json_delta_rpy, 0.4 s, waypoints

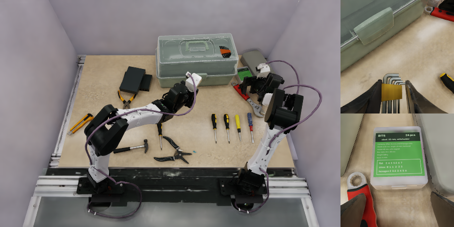R 541 -431 40, 89 20 -40, 21 -98 -2, 92. L 392 -89 155, 76 -54 -36, -58 -81 -2, 35. Camera -159 14 975, 48 -1 -88, 0 -100 1

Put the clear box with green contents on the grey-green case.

{"right": {"position": {"x": 18.3, "y": 3.2, "z": -2.5}, "rotation": {"roll": -0.4, "pitch": -1.4, "yaw": 0.5}, "grip": 1.00}, "left": {"position": {"x": 9.9, "y": 12.1, "z": 73.6}, "rotation": {"roll": -1.0, "pitch": -0.2, "yaw": 6.0}, "grip": 0.00}}
